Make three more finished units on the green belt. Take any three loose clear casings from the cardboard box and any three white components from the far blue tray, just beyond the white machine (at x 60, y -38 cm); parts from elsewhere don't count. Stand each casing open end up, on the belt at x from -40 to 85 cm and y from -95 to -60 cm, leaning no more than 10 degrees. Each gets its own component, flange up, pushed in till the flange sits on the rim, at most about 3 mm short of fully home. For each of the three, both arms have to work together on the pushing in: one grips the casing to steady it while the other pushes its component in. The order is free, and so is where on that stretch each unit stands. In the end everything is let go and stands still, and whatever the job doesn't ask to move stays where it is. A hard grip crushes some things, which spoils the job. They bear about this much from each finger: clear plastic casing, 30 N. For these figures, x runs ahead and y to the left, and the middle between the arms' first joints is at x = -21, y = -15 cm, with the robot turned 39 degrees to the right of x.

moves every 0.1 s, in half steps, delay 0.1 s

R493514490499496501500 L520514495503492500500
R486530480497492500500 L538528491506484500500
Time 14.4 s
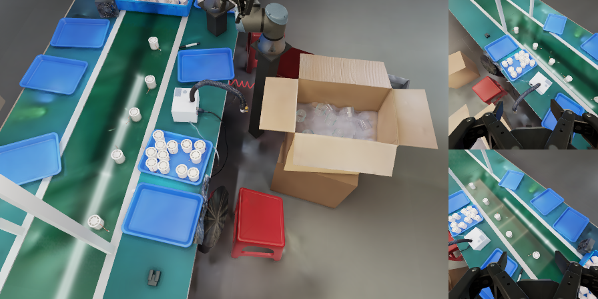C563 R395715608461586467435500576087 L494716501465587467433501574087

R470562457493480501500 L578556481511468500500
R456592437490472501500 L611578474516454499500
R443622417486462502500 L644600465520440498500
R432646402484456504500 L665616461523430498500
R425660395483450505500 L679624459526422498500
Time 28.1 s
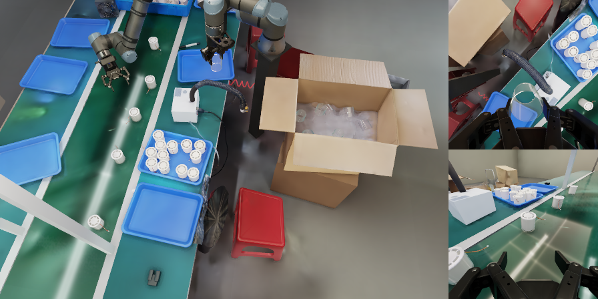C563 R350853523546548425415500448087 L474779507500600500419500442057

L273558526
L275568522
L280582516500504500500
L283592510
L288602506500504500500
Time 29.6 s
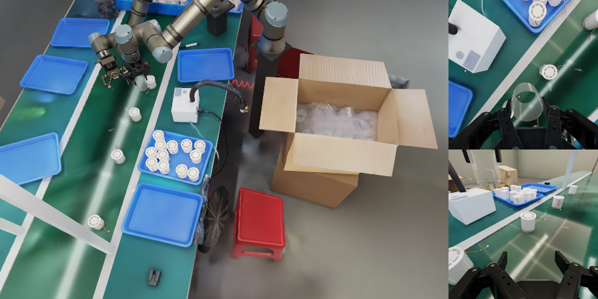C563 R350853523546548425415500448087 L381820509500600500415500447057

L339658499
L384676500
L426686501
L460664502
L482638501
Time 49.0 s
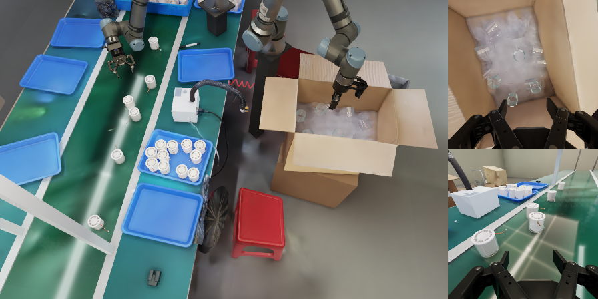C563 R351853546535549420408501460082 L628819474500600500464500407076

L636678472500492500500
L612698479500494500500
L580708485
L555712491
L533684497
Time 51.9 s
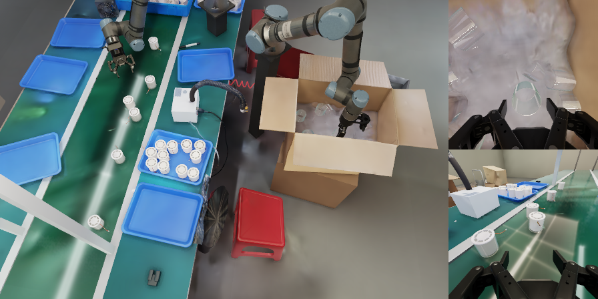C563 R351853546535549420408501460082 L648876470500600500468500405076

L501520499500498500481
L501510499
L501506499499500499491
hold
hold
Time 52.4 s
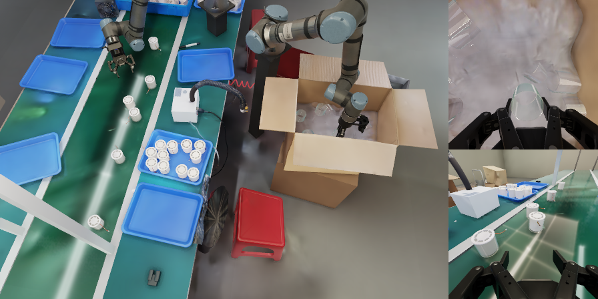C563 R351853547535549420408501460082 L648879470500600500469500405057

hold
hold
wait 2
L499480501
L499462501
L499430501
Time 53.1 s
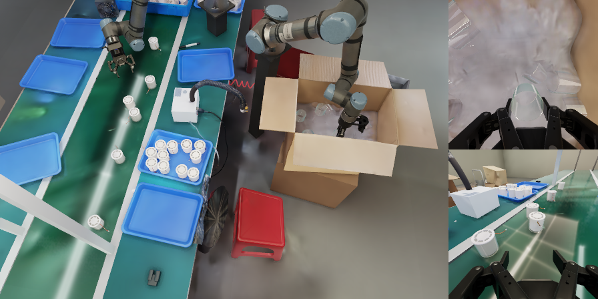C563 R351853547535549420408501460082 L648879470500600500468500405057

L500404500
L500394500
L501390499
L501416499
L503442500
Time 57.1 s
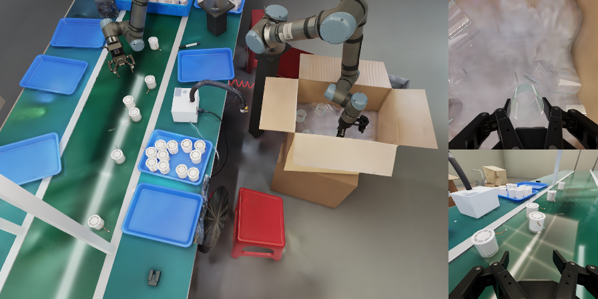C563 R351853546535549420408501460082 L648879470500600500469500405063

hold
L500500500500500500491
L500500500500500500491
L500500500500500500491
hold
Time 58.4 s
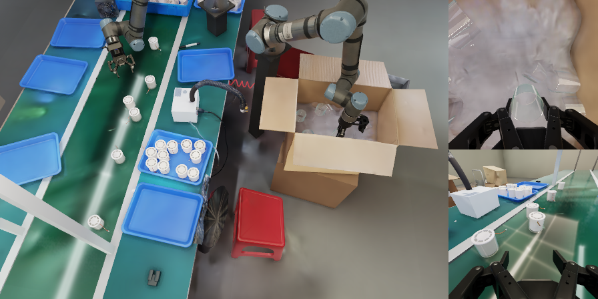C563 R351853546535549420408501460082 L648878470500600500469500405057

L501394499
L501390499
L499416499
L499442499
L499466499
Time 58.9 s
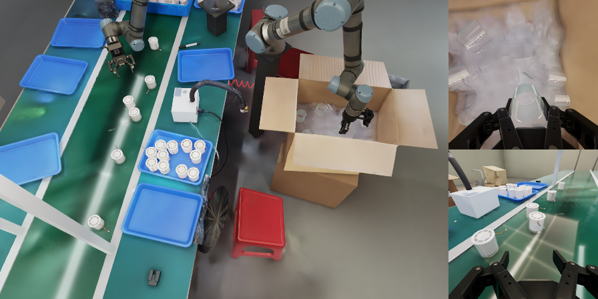C563 R351853546535549420408501460082 L648864470500600500469500405057

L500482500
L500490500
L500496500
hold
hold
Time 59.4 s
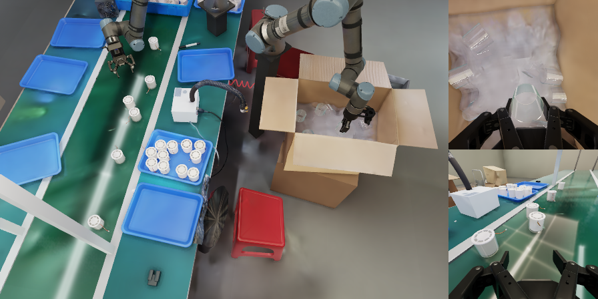C563 R351853546535549420408501460082 L648860470500600500469500405057

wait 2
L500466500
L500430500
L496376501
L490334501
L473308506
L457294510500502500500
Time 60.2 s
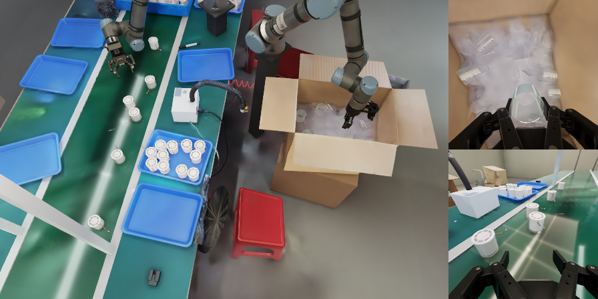C563 R351853546535549420408501460082 L648845470500600500469500405057

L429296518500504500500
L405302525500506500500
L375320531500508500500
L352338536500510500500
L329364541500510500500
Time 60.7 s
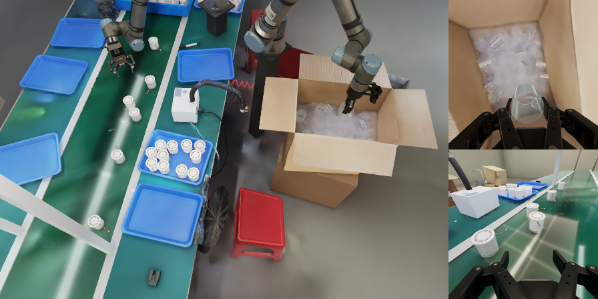C563 R351853546535549420408501460082 L635815472500600500466500406057

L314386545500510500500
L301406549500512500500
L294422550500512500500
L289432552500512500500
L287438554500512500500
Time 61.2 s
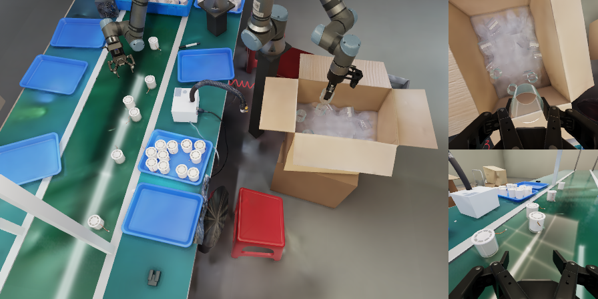C563 R351853546535549420408501460082 L609800478500600500461500408057

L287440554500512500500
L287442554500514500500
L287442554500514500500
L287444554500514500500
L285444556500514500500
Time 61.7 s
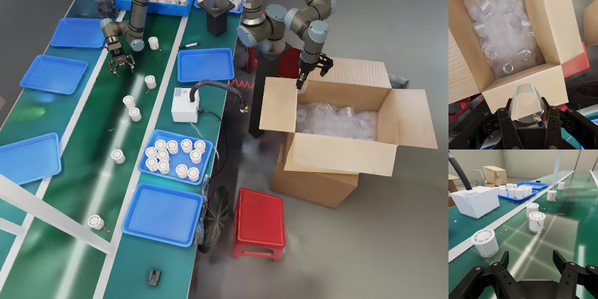C563 R351853546535549420408501460082 L577791486500600500455500411057

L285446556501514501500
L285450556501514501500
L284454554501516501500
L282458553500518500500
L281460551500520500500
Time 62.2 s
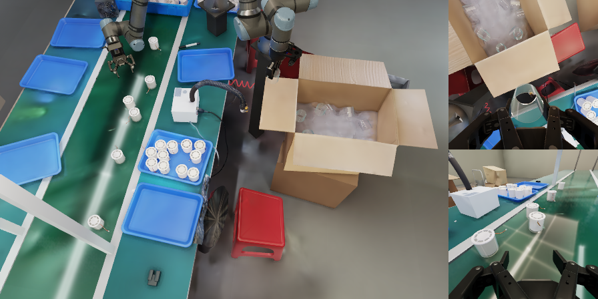C563 R351853546535549420408501460082 L544783493500600500448500414057

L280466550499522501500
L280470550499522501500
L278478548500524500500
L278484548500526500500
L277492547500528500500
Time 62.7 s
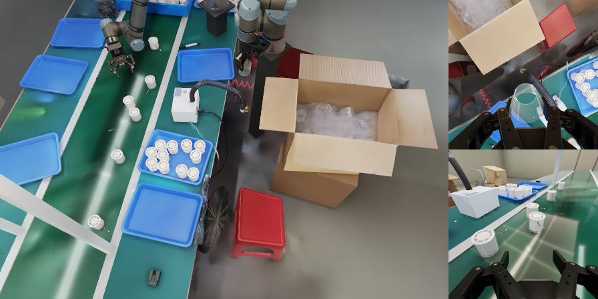C563 R351853546535549420408501460082 L511779501500600500439500421057

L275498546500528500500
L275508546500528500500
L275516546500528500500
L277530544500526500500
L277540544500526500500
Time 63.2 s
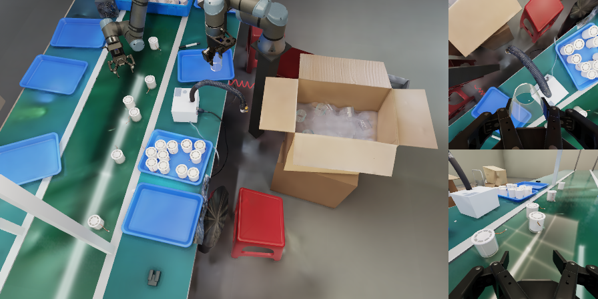C563 R351853546535549420408501460082 L478779507500600500428500431057

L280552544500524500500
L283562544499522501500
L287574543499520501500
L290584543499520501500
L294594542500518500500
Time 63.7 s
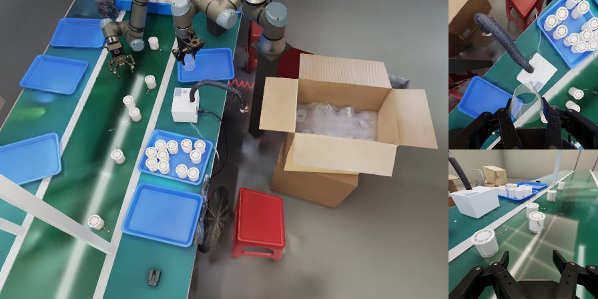C563 R351853546535549420408501460082 L445787513500600500420500440057

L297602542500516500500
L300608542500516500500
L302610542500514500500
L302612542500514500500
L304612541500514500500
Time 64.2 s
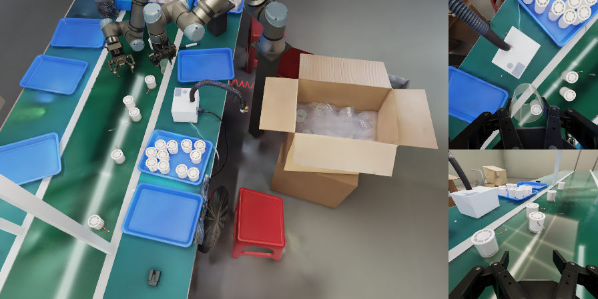C563 R351853546535549420408501460082 L415802519500600500415500447057

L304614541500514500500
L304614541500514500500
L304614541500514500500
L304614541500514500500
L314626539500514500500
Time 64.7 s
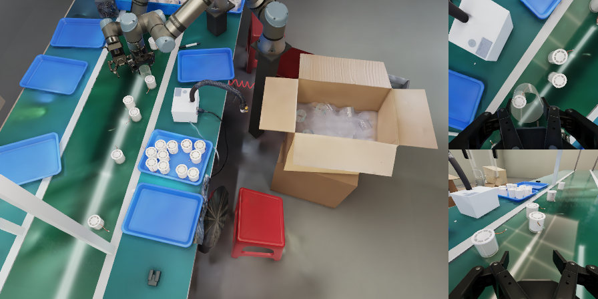C563 R351853546535549420408501460082 L385818525500600500411500454057

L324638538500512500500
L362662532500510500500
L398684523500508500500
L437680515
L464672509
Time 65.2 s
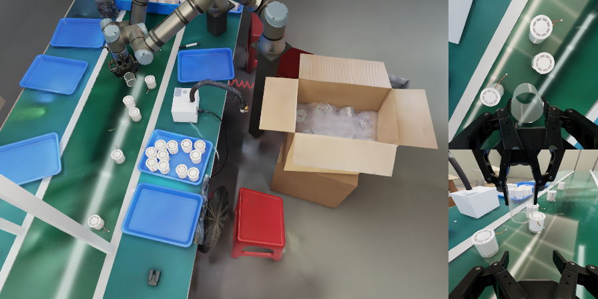C563 R351853546535549420408501460082 L361840530500600500409500459057

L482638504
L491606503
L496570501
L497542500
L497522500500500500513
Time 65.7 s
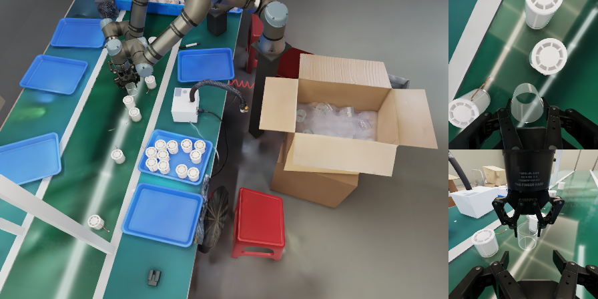C563 R351853546535549420408501460082 L358860531500600500408500460057

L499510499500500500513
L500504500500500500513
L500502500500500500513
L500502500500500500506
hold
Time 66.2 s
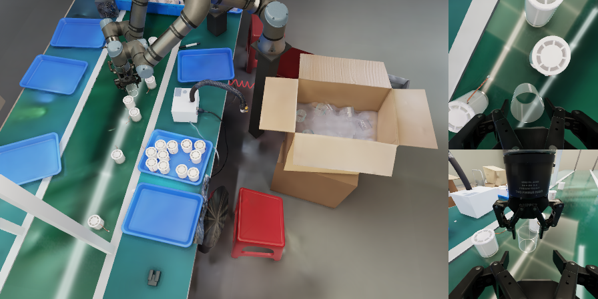C563 R351853546535549420408501460082 L358861531500600500408500460069

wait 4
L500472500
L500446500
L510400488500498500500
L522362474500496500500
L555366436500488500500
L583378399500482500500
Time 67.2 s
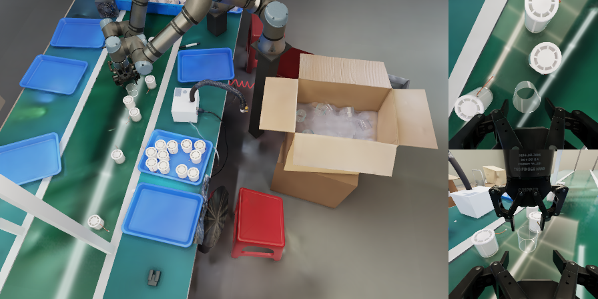C563 R351853547535549420408501460082 L359852530500600500409500460070

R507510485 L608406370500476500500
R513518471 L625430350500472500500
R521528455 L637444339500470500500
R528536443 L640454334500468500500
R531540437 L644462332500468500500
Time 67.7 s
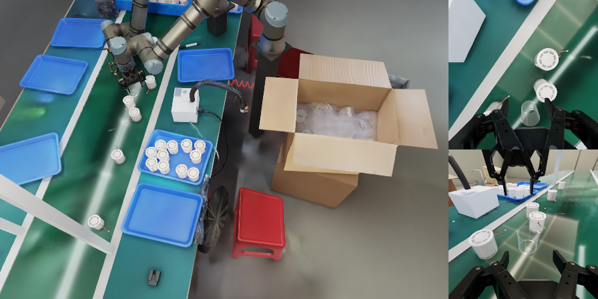C563 R352855544535549420408501460082 L374838511500600500414500449070

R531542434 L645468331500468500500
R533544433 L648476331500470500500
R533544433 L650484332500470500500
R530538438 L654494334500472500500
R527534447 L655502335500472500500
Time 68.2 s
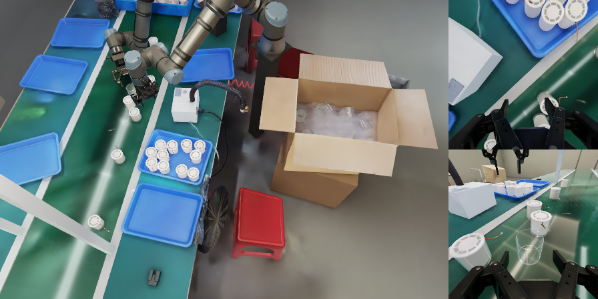C563 R357862533535549420408501460082 L398834483500600500424500434070

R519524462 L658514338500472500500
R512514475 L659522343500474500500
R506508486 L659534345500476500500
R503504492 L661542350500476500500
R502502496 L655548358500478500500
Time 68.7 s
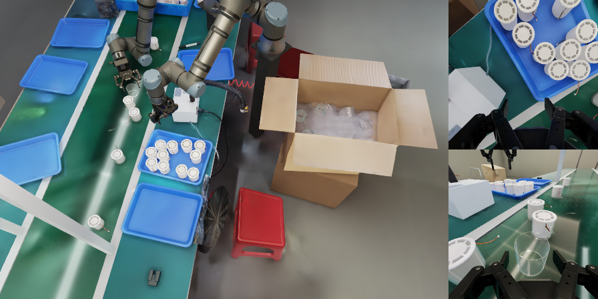C563 R360864529535549420408501460082 L419837461500600500433500426070

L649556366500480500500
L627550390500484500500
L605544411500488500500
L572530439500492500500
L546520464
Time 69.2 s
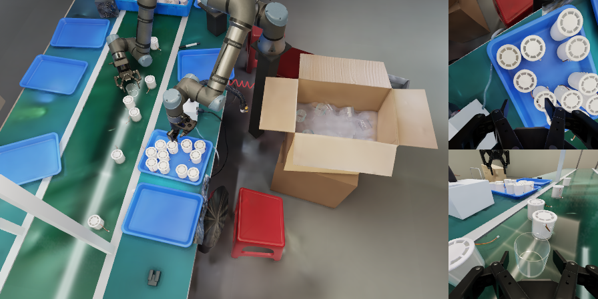C563 R360864529535549420408501460082 L439844442500600500440500420070

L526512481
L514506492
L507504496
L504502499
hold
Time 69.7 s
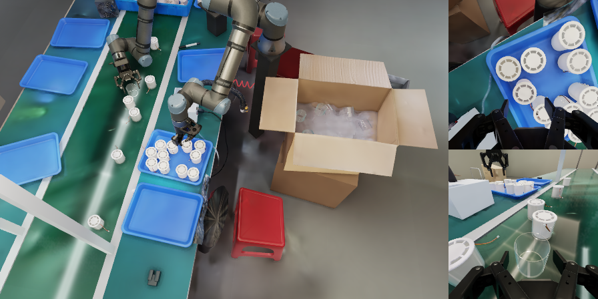C563 R360864529535549420408501460082 L443845439500600500442500419070

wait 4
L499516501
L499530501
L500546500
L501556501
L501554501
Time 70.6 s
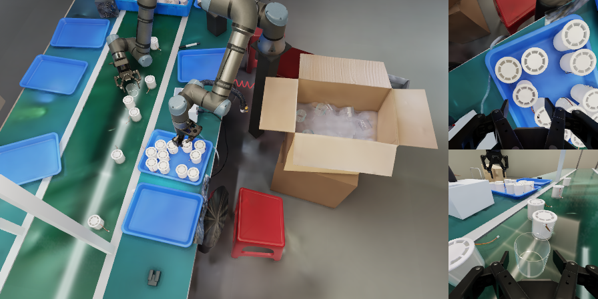C563 R360864529535549420408501460082 L443850439500600500442500419070

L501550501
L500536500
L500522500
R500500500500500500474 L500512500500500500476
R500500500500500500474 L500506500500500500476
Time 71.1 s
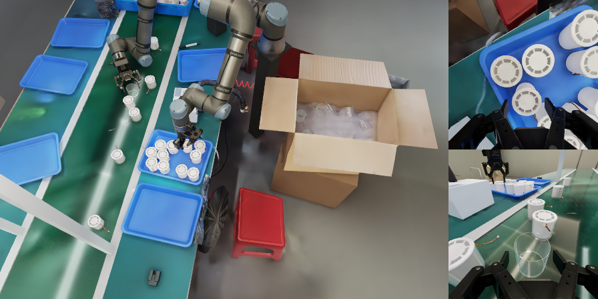C563 R360865529535549420408501460082 L444855439500600500442500419070

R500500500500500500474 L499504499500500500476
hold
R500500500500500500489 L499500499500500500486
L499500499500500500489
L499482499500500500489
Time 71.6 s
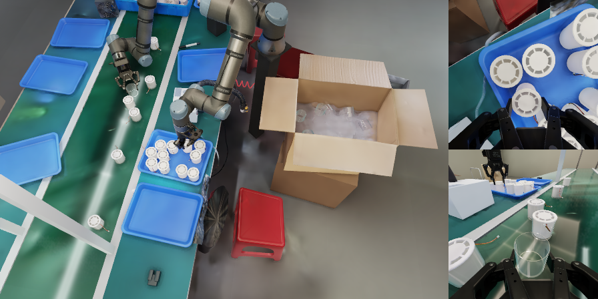C563 R360865529535549420408501460056 L444856439500600500442500419057

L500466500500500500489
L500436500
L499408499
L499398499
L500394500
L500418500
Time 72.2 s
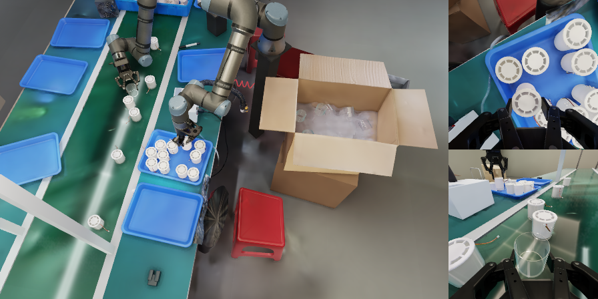C563 R360865529535549420408501460056 L444847439500600500442500419057

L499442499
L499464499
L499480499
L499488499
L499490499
